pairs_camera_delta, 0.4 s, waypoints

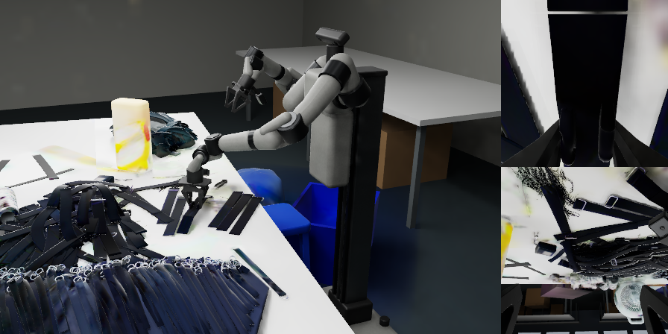R -75 -230 2100, -53 84 9, 32 30 -90, 89. L -191 132 1910, -1 94 35, 98 9 -20, 35. Camera 823, 0 -94 -34

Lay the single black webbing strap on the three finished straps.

R: position x=+1 y=+2 z=+1 | L: position x=+5 y=-17 z=-9 rotation rx=-0.5 ry=-1.7 rz=-0.8 grip=-13
